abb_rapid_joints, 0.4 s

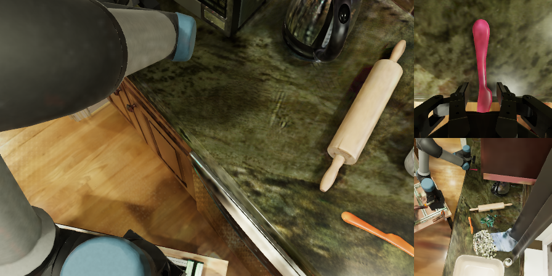R joints -154 -71 122 -141 -90 38, 378 331 21, 0 0 -100, -21 -98 0, 40. Camera 82 -119 798, 28 21 -94, 60 -80 0
MoveAbsJ [-154.1,-71.0,122.1,-141.1,-90.0,37.7], vmax, fine, tool0;
g_MoveTo 40.4;

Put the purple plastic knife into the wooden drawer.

MoveAbsJ [-152.7,-72.3,123.8,-141.6,-90.0,39.2], vmax, fine, tool0;
g_MoveTo 40.6;
